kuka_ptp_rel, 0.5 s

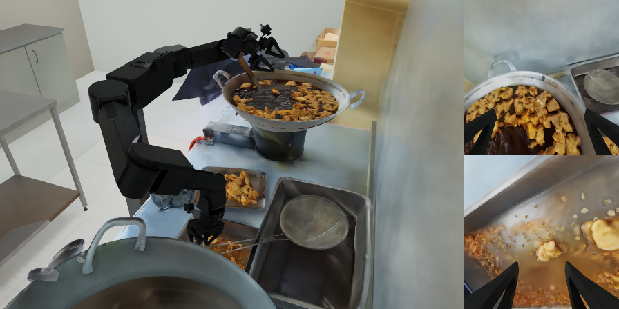R joints -85 45 120 -99 34 75 -24, 354 -342 70, -17 -26 -95, 42 85 -31, 53. L joints 96 -51 -75 132 46 62 -87, 436 212 494, 90 -2 -44, -12 -97 -21, 99. Camera 698 -1001 924, -28 78 -56, 94 34 0

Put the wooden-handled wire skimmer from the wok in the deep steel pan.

R: GRIP(54.7)
L: PTP_REL {A1 28.78, A2 -9.49, A3 -7.94, A4 7.26, A5 22.13, A6 4.02, A7 -0.85}
L: GRIP(96.4)
